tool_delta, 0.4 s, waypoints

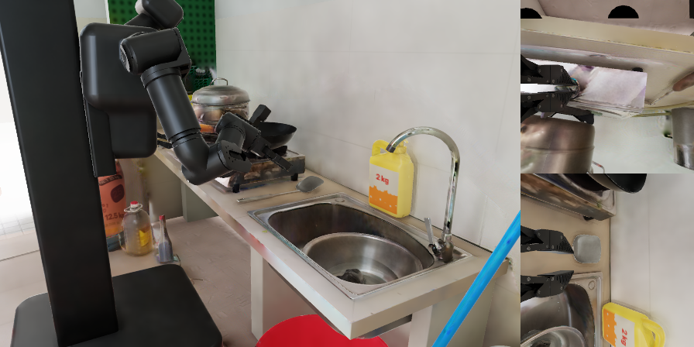R 90 404 1358, 69 62 38, 47 0 -88, 31. L -415 445 1888, 81 34 47, 23 -93 28, 10. Camera 709, 0 30 95, 100 0 0

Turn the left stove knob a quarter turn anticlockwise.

R500500500500500500501 L499502495500500495523
